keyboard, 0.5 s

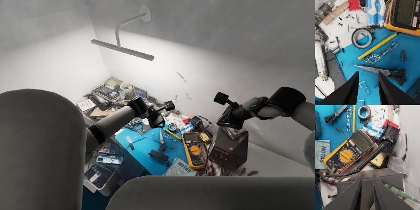R 267 478 367, -39 88 26, 57 1 82, 16. L 21 577 434, 45 88 15, 33 0 -95, 28. Base. Camera 680, 0 71 70, 100 0 0

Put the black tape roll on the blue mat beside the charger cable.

L> d35 f27 w37 k1 j2
